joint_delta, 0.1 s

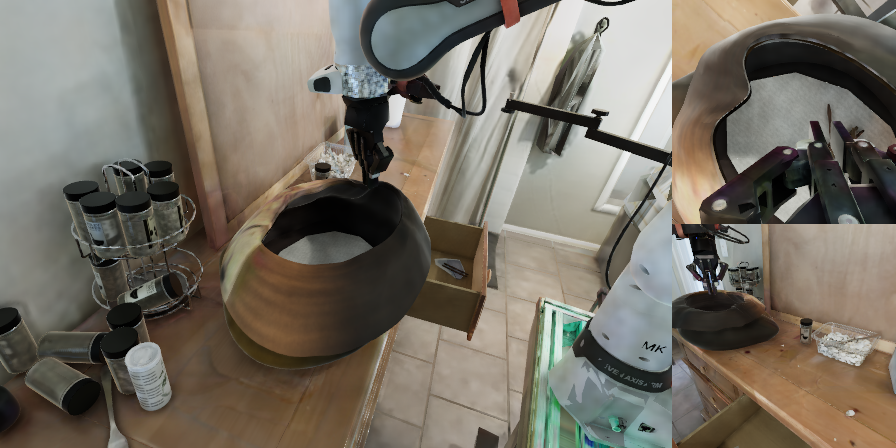R joints -22 -10 25 -126 -7 110 -46, 472 -10 490, -10 -19 -98, -79 61 -4, 12. Camera 240 594 789, 37 -76 -53, -88 -48 6

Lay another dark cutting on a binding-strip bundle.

R527511540456518540515501
